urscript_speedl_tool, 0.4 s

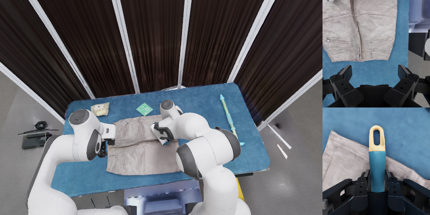R 39 1143 502, 8 100 5, 55 -1 -84, 27. L -299 868 282, -1 100 1, 5 1 -100, 85. Camera 1181, -2 87 50, 100 2 0

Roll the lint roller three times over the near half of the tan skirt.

speedl(in_tool([0.002, 0.000, -0.001, 0.01, 0.00, -0.02]), a=5) # right
rq_move(54) # right
speedl(in_tool([0.000, 0.000, 0.000, 0.00, 0.00, 0.00]), a=5) # left
rq_move(0) # left
